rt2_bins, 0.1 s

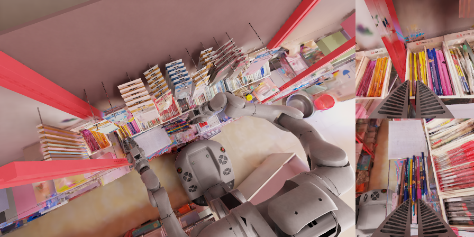R 427 49 294, 6 46 -88, 100 -7 4, 13. L 482 450 328, 89 23 -38, 14 -96 -25, 14. Camera 251 209 1310, 21 -10 -97, -41 -91 0

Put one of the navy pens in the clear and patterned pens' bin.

0 128 129 128 128 128 128 225 128 128 128 128 128 128 225
